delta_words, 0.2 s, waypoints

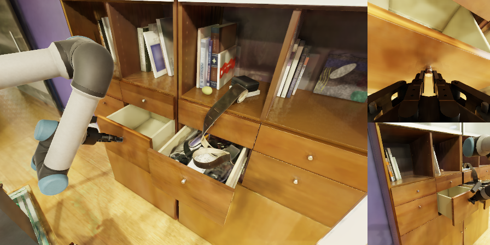R -302 550 641, 64 58 51, 77 -42 -48, 13. Camera 708, 1 57 82, 100 -1 0

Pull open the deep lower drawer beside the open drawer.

R left 5 near 11 tipaway 0 close 13
